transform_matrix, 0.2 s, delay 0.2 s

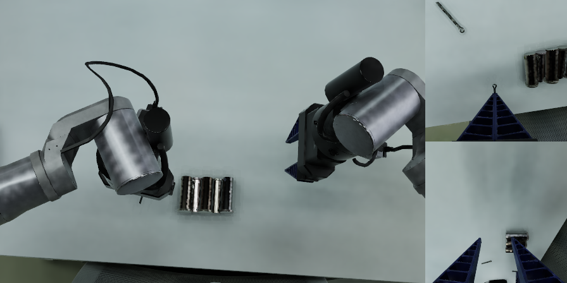R 388 -106 103, 0 24 -97, -100 0 0, 50. L 317 149 67, -1 0 -100, -18 -98 0, 2. Camera 141 14 1122, 25 2 -97, 6 -100 0
right matrix: -0.005 -1.000 0.001 0.388 -0.970 0.005 0.241 -0.106 -0.241 0.000 -0.970 0.103; gripper: 0.050
left matrix: 0.984 -0.176 -0.008 0.317 -0.176 -0.984 -0.001 0.149 -0.008 0.003 -1.000 0.067; gripper: 0.002

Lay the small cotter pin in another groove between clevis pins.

right matrix: -0.007 -1.000 0.002 0.388 -0.971 0.007 0.240 -0.106 -0.240 -0.001 -0.971 0.104
left matrix: 1.000 -0.004 -0.007 0.324 -0.004 -1.000 -0.008 0.055 -0.007 0.008 -1.000 0.054; gripper: 0.000
